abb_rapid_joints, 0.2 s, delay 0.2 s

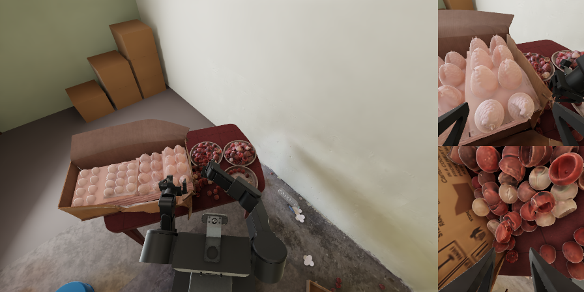R joints -57 -4 63 -67 -77 -66 68, 493 104 97, 3 35 -94, -14 -93 -35, 41. L joints 7 -8 7 142 9 3 -80, 364 247 284, 93 2 -36, 3 -100 1, 99. Camera -110 -20 1204, 63 4 -78, 7 -100 1
T_ROB_R: MoveAbsJ [-57.0,-3.9,62.9,-66.8,-77.0,-65.5,67.9], vmax, fine, tool0;
T_ROB_R: g_MoveTo 40.7;
T_ROB_L: MoveAbsJ [6.6,-8.3,6.9,141.8,9.4,3.3,-79.8], vmax, fine, tool0;
T_ROB_L: g_MoveTo 99.1;

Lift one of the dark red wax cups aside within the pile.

T_ROB_R: MoveAbsJ [-57.4,-6.6,62.8,-63.6,-81.0,-66.0,64.9], vmax, fine, tool0;
T_ROB_R: g_MoveTo 41.4;
